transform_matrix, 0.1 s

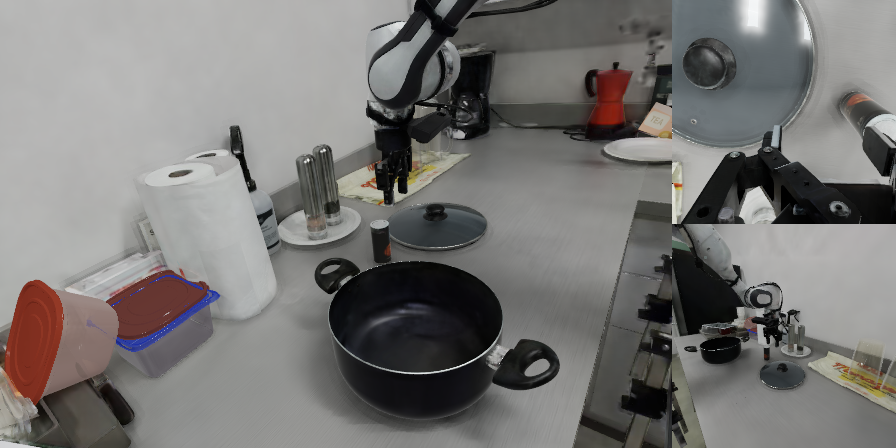R 681 -82 127, 0 1 -100, -11 99 1, 70. Camera 257 599 469, 60 -67 -44, -78 -61 -13
matrix: -0.994 -0.109 0.002 0.681 -0.109 0.994 0.007 -0.082 -0.003 0.007 -1.000 0.127; gripper: 0.070

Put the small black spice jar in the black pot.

matrix: -0.996 -0.086 -0.010 0.682 -0.086 0.996 0.004 -0.022 0.010 0.005 -1.000 0.156
